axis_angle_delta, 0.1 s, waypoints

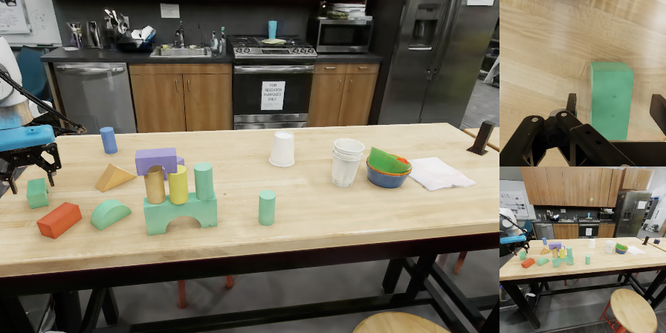R 550 86 40, 0 0 -100, -55 84 0, 72. Camera -56 -476 487, 87 7 -50, 9 -100 3

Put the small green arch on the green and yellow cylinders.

position: 0.5 0.0 -1.3; rotation: 0.87 0.21 -0.44 0.2; gripper: 7.2
